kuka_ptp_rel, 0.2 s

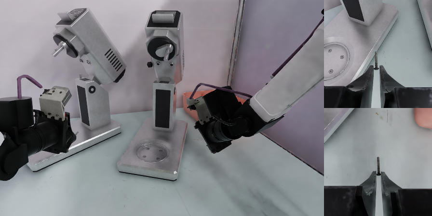R joints 20 94 34 20 21 -9, 374 -249 46, 80 -11 -59, 14 -92 36, 7. L joints -15 103 34 57 10 8, 435 162 101, 88 -42 -21, -45 -89 -8, 7. Camera -114 55 399, 89 -25 -38, -27 -96 2

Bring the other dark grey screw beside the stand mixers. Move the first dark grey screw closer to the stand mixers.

R: PTP_REL {A1 -0.23, A2 1.63, A3 -0.67, A4 2.00, A5 -0.38, A6 -0.16}
R: GRIP(0.0)
L: PTP_REL {A1 0.18, A2 -2.07, A3 -2.03, A4 -4.58, A5 1.29, A6 -6.00}
L: GRIP(0.0)
